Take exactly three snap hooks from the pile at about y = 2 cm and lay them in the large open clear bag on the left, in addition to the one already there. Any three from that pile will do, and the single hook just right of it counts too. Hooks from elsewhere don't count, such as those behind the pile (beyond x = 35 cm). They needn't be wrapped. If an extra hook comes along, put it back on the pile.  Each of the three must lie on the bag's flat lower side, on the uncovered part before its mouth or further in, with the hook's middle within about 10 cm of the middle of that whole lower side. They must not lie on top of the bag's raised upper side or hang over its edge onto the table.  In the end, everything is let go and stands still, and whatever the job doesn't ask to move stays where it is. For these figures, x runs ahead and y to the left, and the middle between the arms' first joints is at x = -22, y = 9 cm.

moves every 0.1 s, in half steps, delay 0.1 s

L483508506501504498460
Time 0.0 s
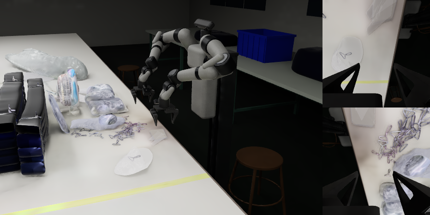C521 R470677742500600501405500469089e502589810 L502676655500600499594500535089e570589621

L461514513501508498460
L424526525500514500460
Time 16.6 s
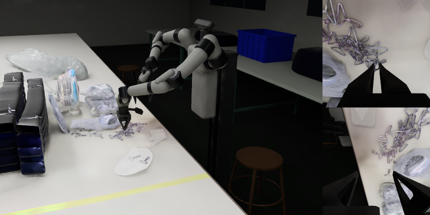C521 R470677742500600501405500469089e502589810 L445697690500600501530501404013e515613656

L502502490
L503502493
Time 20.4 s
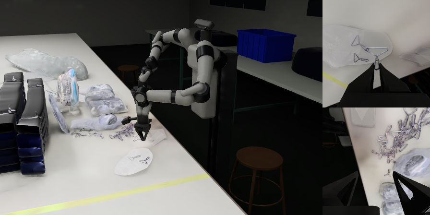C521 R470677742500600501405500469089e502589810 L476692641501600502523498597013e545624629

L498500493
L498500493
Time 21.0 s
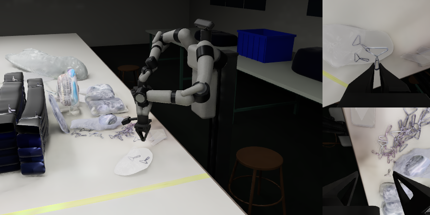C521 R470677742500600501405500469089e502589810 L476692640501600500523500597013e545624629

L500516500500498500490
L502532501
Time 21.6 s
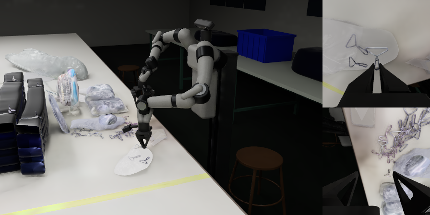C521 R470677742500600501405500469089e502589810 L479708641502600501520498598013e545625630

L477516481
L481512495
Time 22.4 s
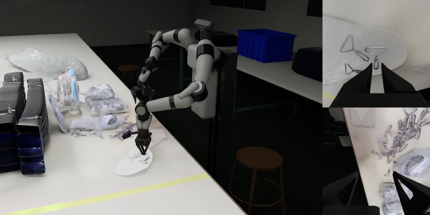C521 R470677742500600501405500469089e502589810 L476710638501600500519499598023e542623631

hold
hold
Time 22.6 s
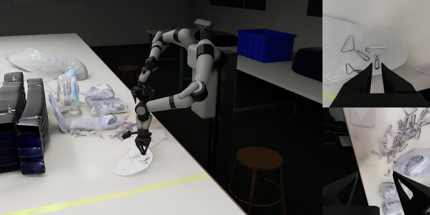C521 R470677742500600501405500469089e502589810 L476710638501600500519499598023e542623631

hold
hold
hold
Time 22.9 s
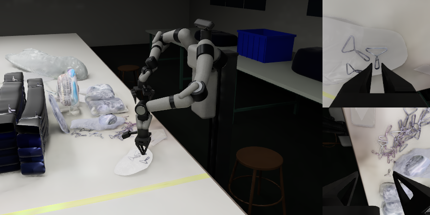C521 R470677742500600501405500469089e502589810 L476710638501600501519499598023e542623631

hold
L500484500
L499466502
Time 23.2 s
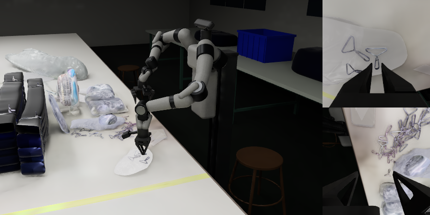C521 R470677742500600501405500469089e502589810 L475710638501600501519498598023e542623631

L488438515497512501509
L476420525496522500509
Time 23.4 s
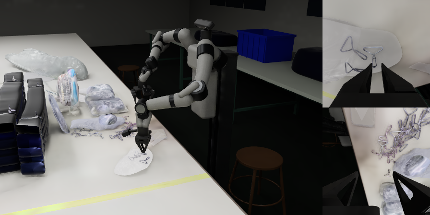C521 R470677742500600501405500469089e502589810 L475706640501600502521498598025e542621631

L448436558497534501505e450438520
L429466587499540502500e426444545
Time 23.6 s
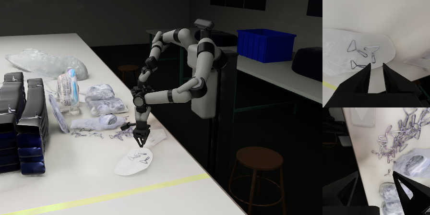C521 R470677742500600501405500469089e502589810 L472698644502600500532499595031e537615632

L413484606500544504500
L413488606501544503500
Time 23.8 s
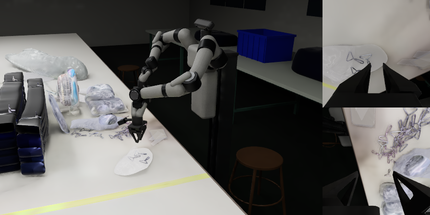C521 R470677742500600501405500469089e502589810 L464698654502600501546499589031e530611638

L416490605501544503500
L418492606499544502500
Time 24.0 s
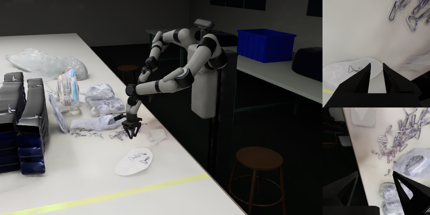C521 R470677742500600501405500469089e502589810 L456697664502600501559498581031e522608645

L426510596499540502500
L437530588499536502500
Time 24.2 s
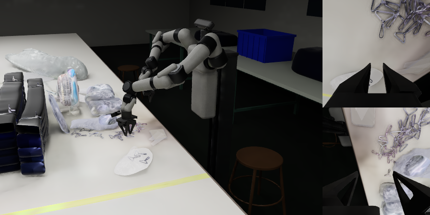C521 R470677742500600501405500469089e502589810 L448698673501600500570499571031e516607654

L462538561500522500500
L481538540503510499500
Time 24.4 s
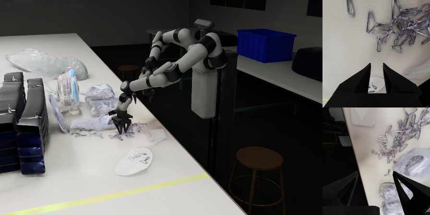C521 R470677742500600501405500469089e502589810 L443701680500600500577500564031e512608662

L491522518
L500510504
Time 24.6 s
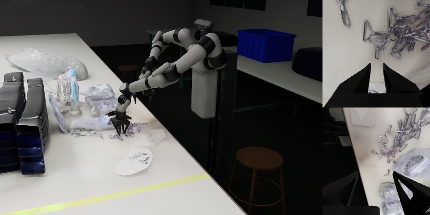C521 R470677742500600501405500469089e502589810 L443704681501600500578499563031e511609664

hold
hold
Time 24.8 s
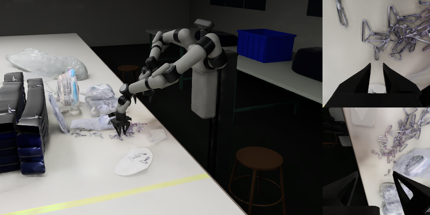C521 R470677742500600501405500469089e502589810 L443704681501600500578499563031e511610665

hold
L499512502500496500500
L497522503500492500500
L499530504500494500500
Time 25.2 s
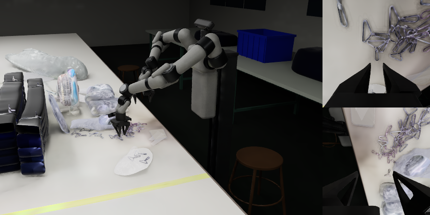C521 R470677742500600501405500469089e502589810 L443706681502600501576498565031e511611666

L499528504
L497522503
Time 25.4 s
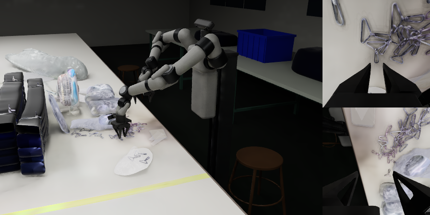C521 R470677742500600501405500469089e502589810 L443709682502600501575498566031e510612668

L497516501
L497512501
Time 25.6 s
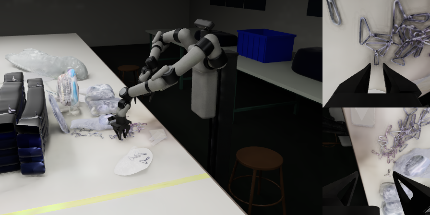C521 R470677742500600501405500469089e502589810 L443711682502600501575498566031e510613669

L496510499
L494506498
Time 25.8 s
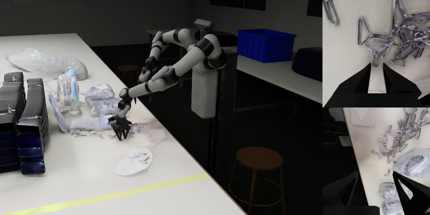C521 R470677742500600501405500469089e502589810 L443712682502600501575498566031e510614669

L496504500
L497502501499500502469
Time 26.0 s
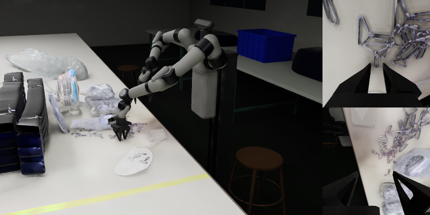C521 R470677742500600501405500469089e502589810 L443712682502600501575498566031e510614669

L498502499499500502469
L498502499499500502482
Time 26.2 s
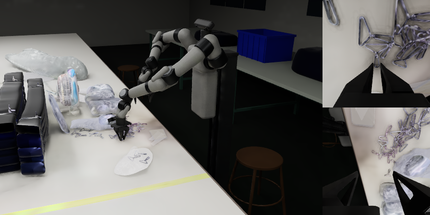C521 R470677742500600501405500469089e502589810 L443712682502600501575498566012e510614670

L498502499499500502489
L500502500500500500489
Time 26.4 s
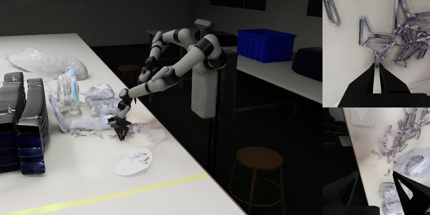C521 R470677742500600501405500469089e502589810 L442712682501600500575499566012e510614670

L500502500500500500489
L499498502
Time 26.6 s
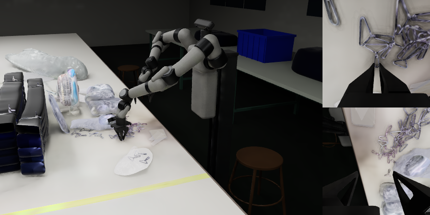C521 R470677742500600501405500469089e502589810 L442712682501600500575499566012e510614669

L499494502
L500484500
L500476500
L498460495
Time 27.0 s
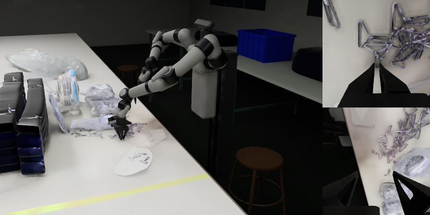C521 R470677742500600501405500469089e502589810 L442710683501600502576498565012e510613668

L499450491
L497438490
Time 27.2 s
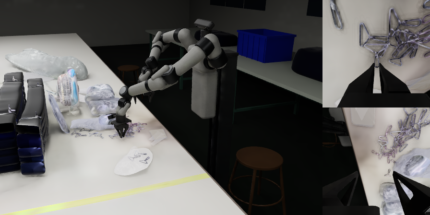C521 R470677742500600501405500469089e502589810 L442706683501600502576498565012e511611667

L497430490
L500454489
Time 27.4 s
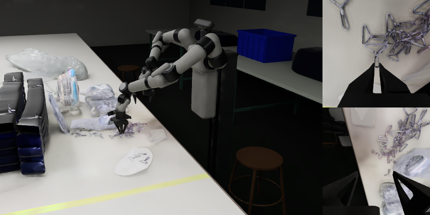C521 R470677742500600501405500469089e502589810 L442699683500600502576499565012e511608665

L500482489
L507502494
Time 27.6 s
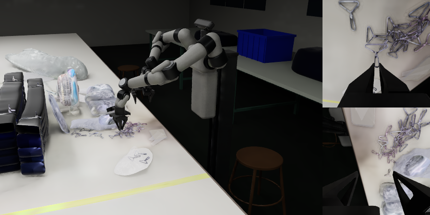C521 R470677742500600501405500469089e502589810 L441697683499600501576500565012e511606664

L505502498
L506500496
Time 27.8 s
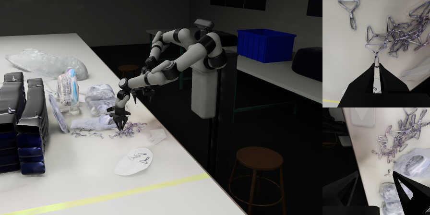C521 R470677742500600501405500469089e502589810 L441697682500600501576500565012e511606664

L505500498
L503500497
hold
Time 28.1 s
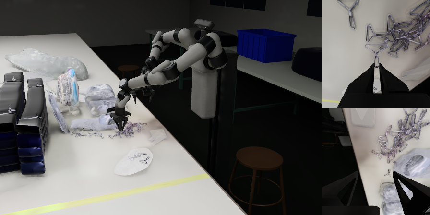C521 R470677742500600501405500469089e502589810 L442697682500600501576499565012e511606664

hold
hold
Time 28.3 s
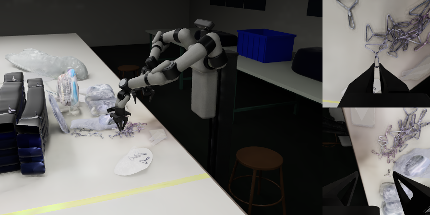C521 R470677742500600501405500469089e502589810 L442697682501600501576499565012e511606663

hold
L513492483500496500490
L526486469500494500490
L547478432497488501490
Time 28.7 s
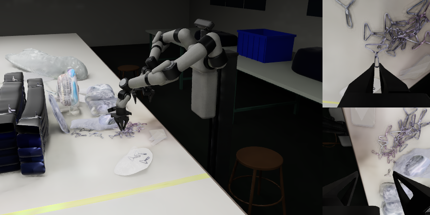C521 R470677742500600501405500469089e502589810 L445696681502600503575497567012e513605659

L564476404495482502490
L578482382495478502490
